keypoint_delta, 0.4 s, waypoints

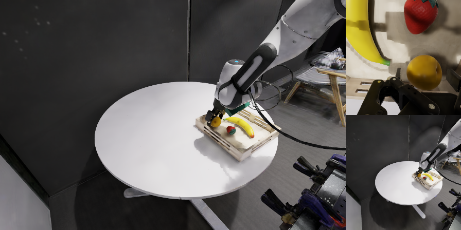R 203 558 722, -12 98 16, -81 0 -59, 81. Camera 588, -2 57 82, 100 4 0

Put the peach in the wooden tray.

R504406494504501503496501498
